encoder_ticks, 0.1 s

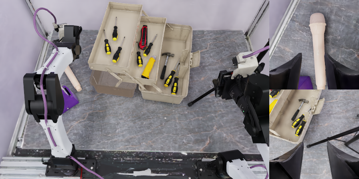R joints 10 40 57 -37 1 0, 248 -255 306, 92 17 -34, 18 -98 0, 46. L joints -1 111 87 -26 -34 -14, 478 382 134, 54 54 -65, 51 -82 -26, 40. Camera -169 17 962, 50 3 -87, 2 -100 -3
2167,2505,2697,1631,2054,2052,46,2035,3310,3035,1751,1666,1893,40

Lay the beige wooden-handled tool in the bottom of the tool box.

2167,2505,2697,1631,2054,2052,46,2040,3329,2981,1841,1652,1896,39
